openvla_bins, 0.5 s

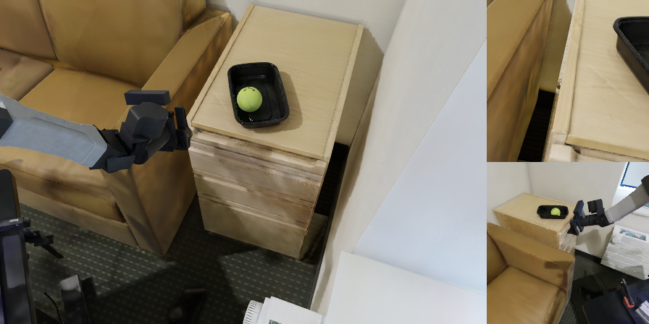R -160 -68 956, 27 -45 85, 96 6 -27, 60. Camera 787, 0 -57 -82

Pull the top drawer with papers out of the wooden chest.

137 119 171 145 132 126 200
